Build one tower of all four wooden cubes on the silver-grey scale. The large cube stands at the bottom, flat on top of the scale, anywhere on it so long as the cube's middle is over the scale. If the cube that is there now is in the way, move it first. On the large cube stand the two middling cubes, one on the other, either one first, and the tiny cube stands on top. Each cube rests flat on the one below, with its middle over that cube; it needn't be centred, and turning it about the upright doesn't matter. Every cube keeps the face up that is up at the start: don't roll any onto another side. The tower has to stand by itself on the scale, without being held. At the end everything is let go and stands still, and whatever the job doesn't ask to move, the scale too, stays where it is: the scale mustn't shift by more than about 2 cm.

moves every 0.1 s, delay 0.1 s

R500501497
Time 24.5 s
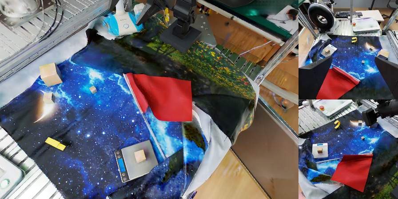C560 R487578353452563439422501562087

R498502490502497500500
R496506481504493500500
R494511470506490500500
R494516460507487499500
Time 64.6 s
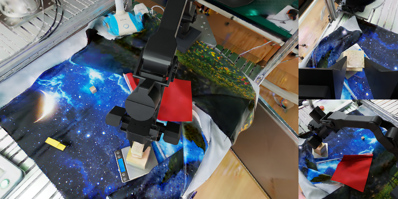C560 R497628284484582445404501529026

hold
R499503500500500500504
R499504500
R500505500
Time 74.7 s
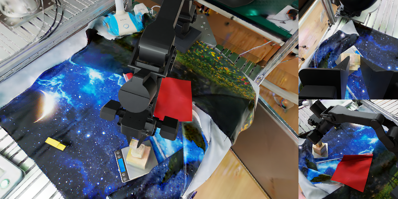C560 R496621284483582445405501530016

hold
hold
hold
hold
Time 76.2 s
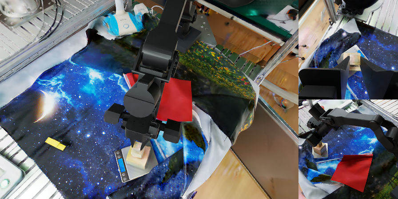C560 R497625284484582445404501530016

R500504500
hold
hold
hold
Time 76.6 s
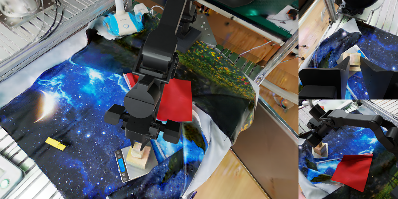C560 R497626284483582445404501530016

hold
R500501500500500500540
R500500499500500500540
R501500499500499500540
R500497500500500500540
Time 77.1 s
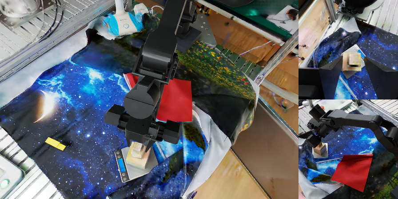C560 R497626284484582445405501530053

R500491502500500500524
R501487504500500500514
R501486505
R502485505
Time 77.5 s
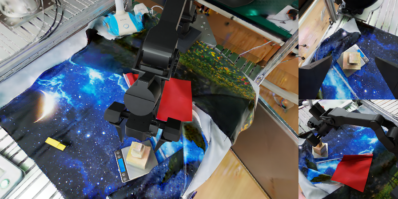C560 R497623285484582445405501530087

R501489504
R501489504
R501487504
R501485505
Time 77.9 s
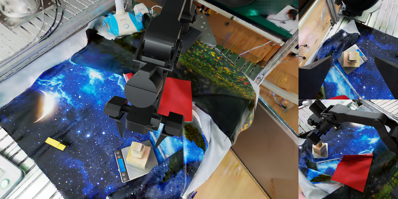C560 R498619286484582445405501530086

R502485505
R501489504
R501493501
R500498500
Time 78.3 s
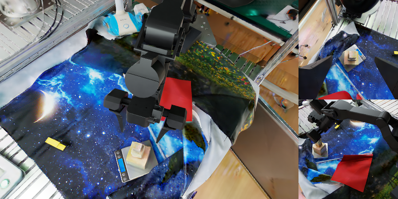C560 R498614288484582445405501530086

hold
hold
hold
hold
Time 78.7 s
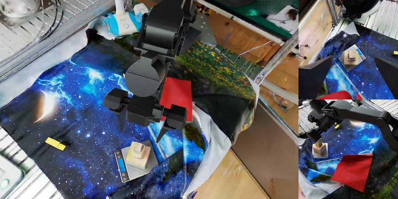C560 R498613288484582445405501530086

hold
hold
hold
hold
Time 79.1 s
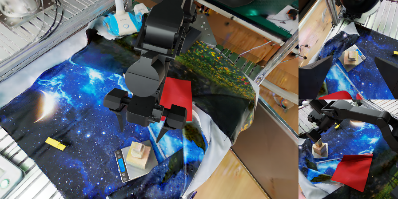C560 R498613288484582445405501530086

hold
hold
hold
hold
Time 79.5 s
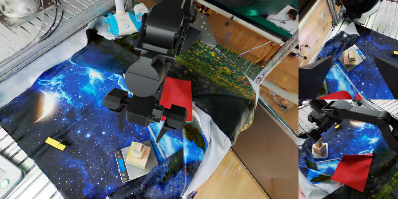C560 R498613288484582445405501530086

done
